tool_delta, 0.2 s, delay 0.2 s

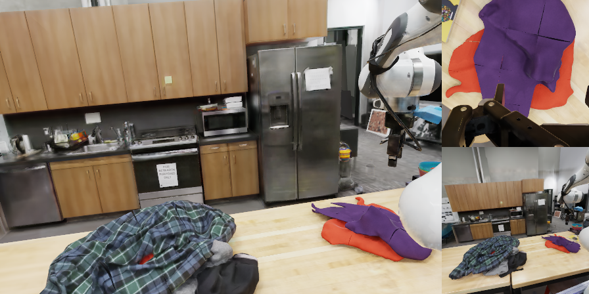R 526 321 809, -1 100 1, -65 0 -76, 88. Camera 594, -2 26 97, 100 9 0

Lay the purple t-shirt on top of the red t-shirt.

R501503498500501501501
